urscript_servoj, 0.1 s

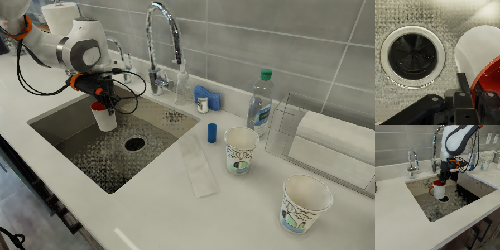R joints 20 31 4 -112 3 145 11, 565 267 6, -1 7 -100, -19 98 7, 6. Camera 219 -460 498, 58 53 -62, 64 -76 -5
servoj([0.3482, 0.5428, 0.0759, -1.9526, 0.0477, 2.5244, 0.1888])
rq_move(237)

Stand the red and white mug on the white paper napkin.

servoj([0.2925, 0.4287, 0.0519, -2.0464, 0.0739, 2.5050, 0.1980])
rq_move(255)
